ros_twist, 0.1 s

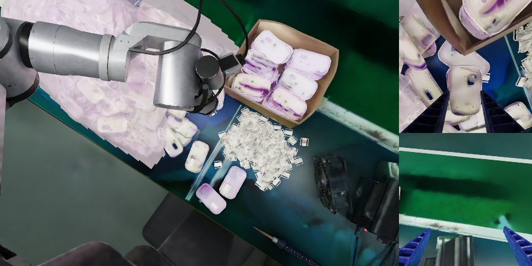R 442 -322 244, 80 20 -57, 26 -97 2, 103. L 327 210 54, 1 -1 -100, -39 -92 0, 46. Camera 318 46 754, -10 17 -98, 57 -80 -19

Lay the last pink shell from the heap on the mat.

right_twist: {linear: {x: 0.000, y: 0.000, z: 0.000}, angular: {x: 0.00, y: 0.00, z: 0.00}}
right_gripper: {position: 0.103}
left_twist: {linear: {x: 0.000, y: -0.001, z: -0.003}, angular: {x: 0.00, y: 0.00, z: 0.00}}
left_gripper: {position: 0.039}
